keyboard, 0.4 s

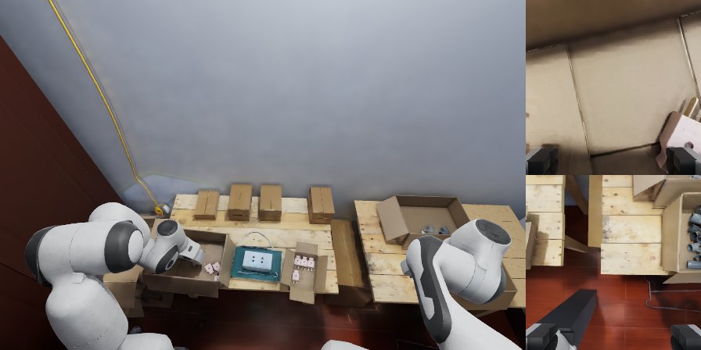R 501 809 274, -2 100 0, 100 2 -3, 78. L -341 1109 452, -3 100 3, 95 4 -32, 76. Camera 1140, 0 77 64, 100 0 0

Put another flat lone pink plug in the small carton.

L> a4 r1 s1 e11 z2
